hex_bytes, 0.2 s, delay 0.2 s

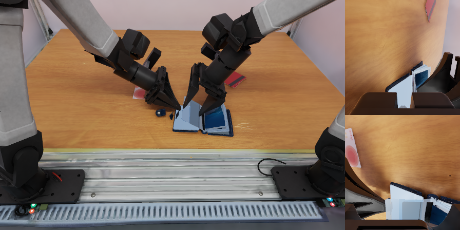R 65 386 402, -50 87 3, 86 50 -9, 47. L 21 395 418, 84 54 -4, 54 -84 -5, 0. Camera 425, 2 71 70, 100 -2 0

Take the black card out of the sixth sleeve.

80080080080680F8126E97F581382F80A7F37FBFFF
